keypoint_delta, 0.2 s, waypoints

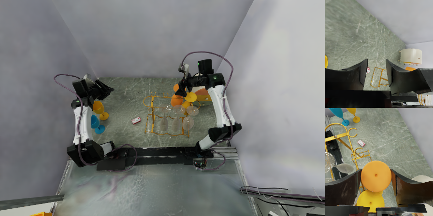R 122 599 508, -79 53 31, 36 -1 93, 75. L -320 671 528, 22 46 86, 72 -68 18, 48. Camera 961, 3 85 52, 100 -4 0

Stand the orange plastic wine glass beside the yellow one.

R486497518501487550524513503 L526499508518437501551477511
